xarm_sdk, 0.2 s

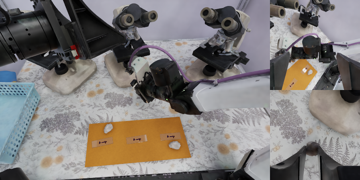R 327 -33 88, 66 56 -50, 72 -67 20, 23. L 217 42 398, 59 -80 -10, -67 -56 49, 87. Camera -47 -2 571, 61 -2 -79, -5 -100 -1
right.set_servo_cartesian([327.5, -32.7, 87.7, 158.1, -57.3, 65.7])
right.set_gripper_position(222)
left.set_servo_cartesian([216.8, 41.6, 397.7, 101.6, -60.1, 26.3])
left.set_gripper_position(848)

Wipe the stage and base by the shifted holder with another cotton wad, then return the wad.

right.set_servo_cartesian([283.6, -23.0, 78.7, 161.9, -45.1, 72.7])
right.set_gripper_position(0)
left.set_servo_cartesian([216.8, 41.6, 398.0, 101.5, -60.2, 26.4])
left.set_gripper_position(850)
